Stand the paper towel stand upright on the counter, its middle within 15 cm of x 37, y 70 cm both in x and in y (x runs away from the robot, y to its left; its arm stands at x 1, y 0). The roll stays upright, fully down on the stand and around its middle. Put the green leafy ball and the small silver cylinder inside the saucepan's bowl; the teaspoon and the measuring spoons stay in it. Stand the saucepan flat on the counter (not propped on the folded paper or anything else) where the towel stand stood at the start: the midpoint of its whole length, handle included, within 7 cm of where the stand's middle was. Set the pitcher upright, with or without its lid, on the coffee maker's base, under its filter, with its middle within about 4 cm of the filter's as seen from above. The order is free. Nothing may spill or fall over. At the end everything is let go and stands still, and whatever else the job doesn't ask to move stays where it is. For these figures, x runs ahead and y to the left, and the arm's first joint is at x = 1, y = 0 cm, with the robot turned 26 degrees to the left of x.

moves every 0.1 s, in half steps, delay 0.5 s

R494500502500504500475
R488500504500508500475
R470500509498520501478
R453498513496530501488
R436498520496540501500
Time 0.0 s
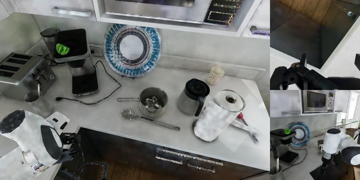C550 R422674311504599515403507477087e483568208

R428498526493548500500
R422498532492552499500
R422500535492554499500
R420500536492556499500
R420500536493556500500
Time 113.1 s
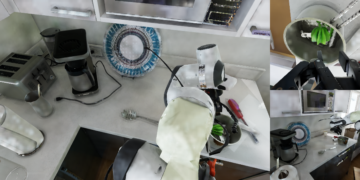C550 R603659345538588471516525596036e514589263

R502504503
R502504503
R502502503
hold
hold
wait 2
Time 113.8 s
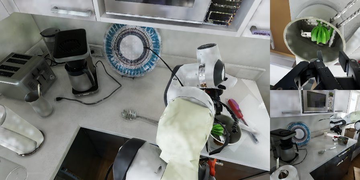C550 R603659345538588471516525596036e514590264

hold
hold
hold
hold
hold
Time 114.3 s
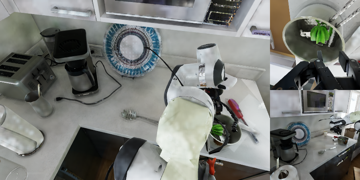C550 R603659346538588471516525596036e514590264

hold
hold
hold
hold
hold
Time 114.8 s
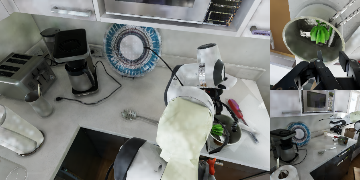C550 R603659346538588471516525596036e514590264

hold
hold
hold
hold
hold
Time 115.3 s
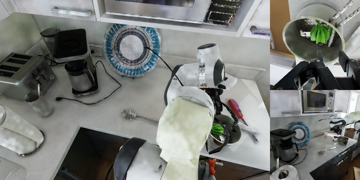C550 R603659346538588471516525596036e514590264

done
